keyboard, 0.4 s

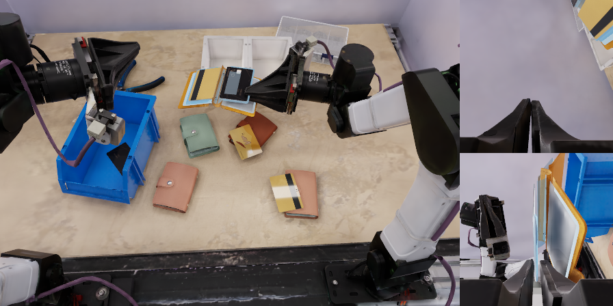R 44 497 451, -98 0 20, 0 100 0, 6. L -160 387 436, 87 21 44, -24 97 2, 0. Camera 702, 0 85 53, 100 0 0

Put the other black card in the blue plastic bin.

R> x6 L> d3 f2
